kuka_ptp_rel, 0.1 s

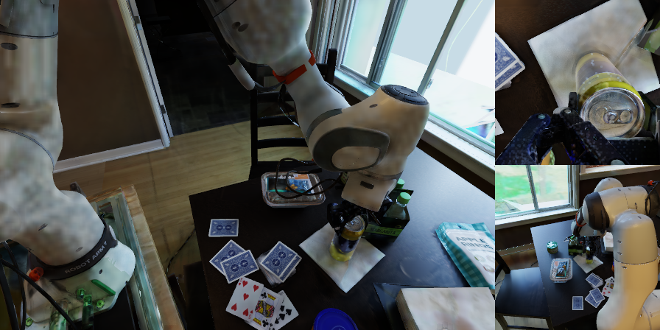R joints -13 27 -11 -120 8 146 83, 538 -235 122, 0 0 -100, 94 -35 0, 59. Camera 161 -405 629, 38 66 -65, 85 -52 -3

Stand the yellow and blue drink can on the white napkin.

GRIP(87.6)
